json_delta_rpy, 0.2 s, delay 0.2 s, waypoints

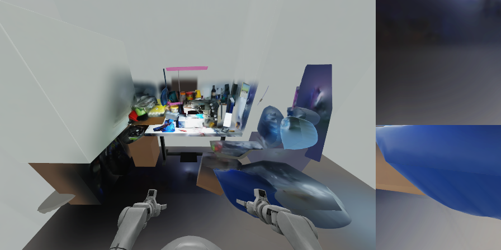R 419 -371 -146, 54 -10 -83, -25 -97 -5, 119. L 426 241 -195, 48 3 -87, 0 -100 -3, 119. Base. Camera 47 26 659, 87 0 -49, 0 -100 0

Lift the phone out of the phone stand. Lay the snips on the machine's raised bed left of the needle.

{"right": {"position": {"x": -14.4, "y": -138.3, "z": 109.7}, "rotation": {"roll": -1.5, "pitch": -7.6, "yaw": -9.1}}, "left": {"position": {"x": -0.3, "y": 0.0, "z": -0.4}}}
